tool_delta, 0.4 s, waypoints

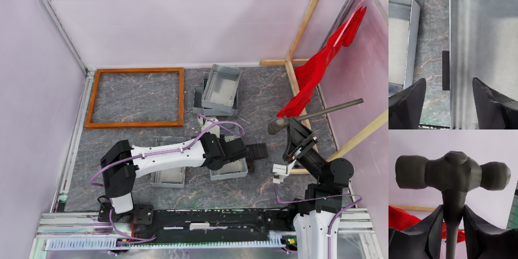R 279 672 383, -64 -11 76, -13 -96 -25, 26. L 34 855 362, -9 77 63, 99 2 12, 59. Camera 998, -1 88 48, 100 2 0

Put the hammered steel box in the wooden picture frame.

R500508500498500497474 L500503499499500499459
